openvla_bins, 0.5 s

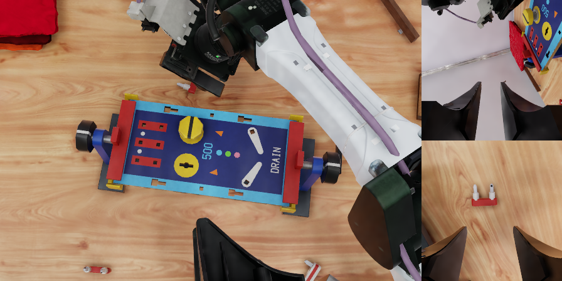R -7 -119 735, -43 4 90, 35 -91 21, 61. L -1 103 500, -9 -88 46, -16 47 87, 25. Camera 755, 0 -24 -97

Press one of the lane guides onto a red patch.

124 131 134 128 128 129 175 128 128 128 128 128 128 68
